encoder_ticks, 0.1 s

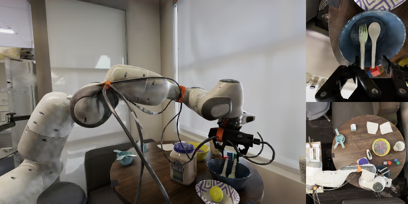R joints -28 28 18 -80 5 120 -42, 741 -141 118, 28 17 -94, -47 88 2, 54. Camera 162 -565 409, 44 90 -7, 90 -44 -2
1724,2363,2255,1139,2103,3409,1569,54

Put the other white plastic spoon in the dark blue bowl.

1808,2476,2214,1417,2008,3187,1649,81
